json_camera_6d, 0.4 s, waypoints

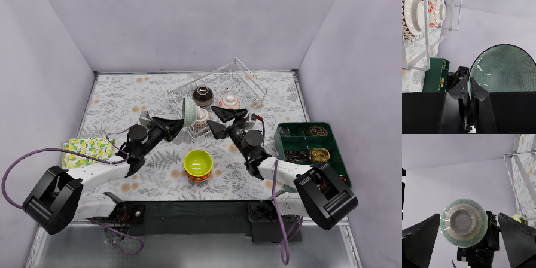R 46 -70 784, -51 -78 36, -16 49 86, 84. L -71 -48 802, 61 -64 46, -5 -62 -78, 3. Camera 888, -1 -48 -88
{"right": {"position": [0.046, -0.070, 0.784], "rotation": [0.847, -0.376, 0.375, -0.159, 0.493, 0.855], "gripper": 0.084}, "left": {"position": [-0.071, -0.048, 0.802], "rotation": [-0.788, -0.457, 0.414, -0.054, -0.617, -0.785], "gripper": 0.003}}

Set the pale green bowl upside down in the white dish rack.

{"right": {"position": [0.047, -0.071, 0.781], "rotation": [0.846, -0.377, 0.377, -0.166, 0.485, 0.858], "gripper": 0.086}, "left": {"position": [-0.071, -0.047, 0.804], "rotation": [-0.788, -0.457, 0.413, -0.048, -0.623, -0.780], "gripper": 0.000}}
